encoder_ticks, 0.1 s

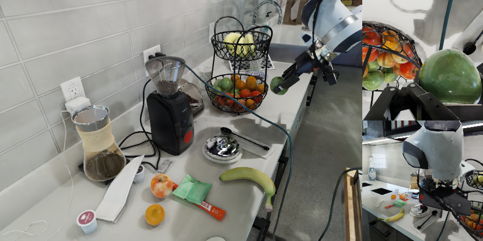R joints -56 -1 5 -140 66 146 -111, 395 -379 195, 63 4 -78, -8 100 -2, 68. Camera 299 527 585, 43 -73 -53, -87 -48 -5
1413,2039,2100,453,2802,3707,781,68

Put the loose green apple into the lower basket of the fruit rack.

1387,2082,2070,516,2763,3643,774,28
